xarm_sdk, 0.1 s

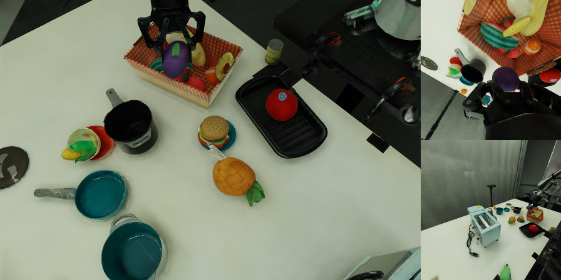R 547 -267 165, 26 34 -90, -87 49 -7, 55. Camera 791 121 650, -30 -34 -89, -74 67 0
arm.set_servo_cartesian([546.6, -266.7, 165.2, -175.8, 25.0, -117.5])
arm.set_gripper_position(533)

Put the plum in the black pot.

arm.set_servo_cartesian([595.1, -268.0, 171.7, -177.1, 23.9, -127.2])
arm.set_gripper_position(142)
